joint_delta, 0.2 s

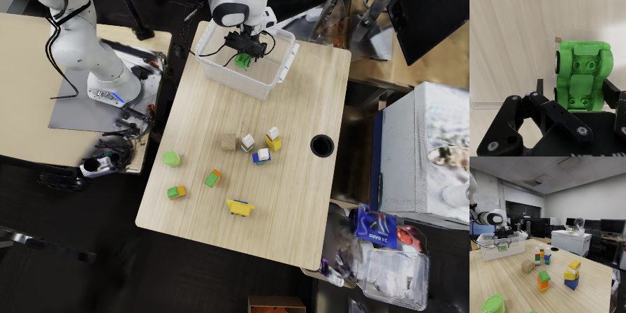R joints 14 17 4 -129 -2 148 -52, 511 172 13, 0 -1 -100, -95 30 0, 76. Camera 531 -458 876, -3 22 -98, 99 12 0

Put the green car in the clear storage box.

R500491501498501494501499
